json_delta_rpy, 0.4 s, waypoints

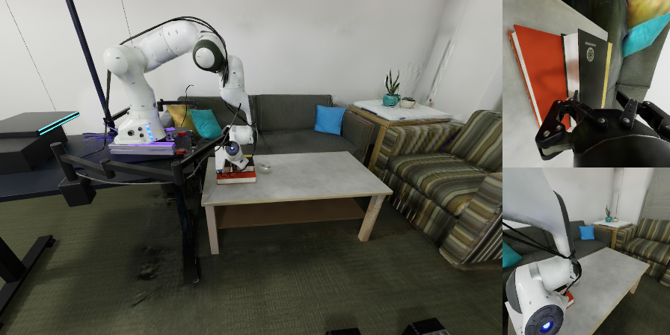R 424 96 109, 16 77 -62, 13 61 79, 89. Camera 193 -1077 744, 24 83 -50, 96 -28 0

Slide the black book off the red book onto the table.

{"arm": {"position": {"x": 2.7, "y": 12.6, "z": 2.9}, "rotation": {"roll": 5.9, "pitch": -1.3, "yaw": 0.8}}}
